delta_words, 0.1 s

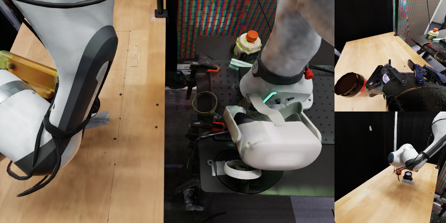R -230 483 350, 28 50 82, 93 7 -36, 63. Camera 621, 0 89 46, 100 0 0

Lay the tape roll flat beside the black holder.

R right 50 down 12 away 3 tipnear 5 cw 9 tipleft 5 close 2
